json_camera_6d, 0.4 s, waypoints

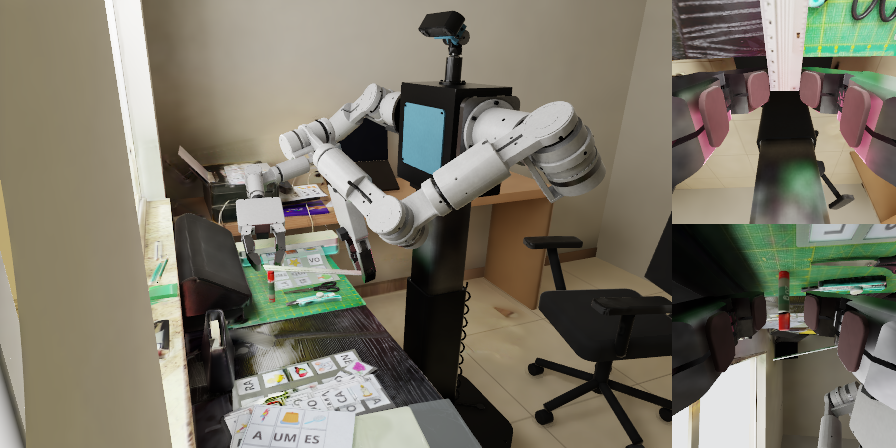R -211 127 1475, 22 73 -65, 97 -11 21, 50. L 87 151 1391, 26 87 42, -28 -35 90, 30. Camera 711, 0 -94 -34
{"right": {"position": [-0.211, 0.127, 1.475], "rotation": [-0.080, 0.679, 0.730, 0.972, -0.108, 0.208], "gripper": 0.050}, "left": {"position": [0.087, 0.151, 1.391], "rotation": [-0.927, 0.344, -0.151, -0.276, -0.349, 0.896], "gripper": 0.030}}

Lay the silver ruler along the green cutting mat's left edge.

{"right": {"position": [-0.210, 0.129, 1.476], "rotation": [-0.085, 0.681, 0.727, 0.972, -0.104, 0.211], "gripper": 0.050}, "left": {"position": [0.086, 0.185, 1.402], "rotation": [-0.860, 0.505, -0.073, -0.285, -0.357, 0.890], "gripper": 0.029}}
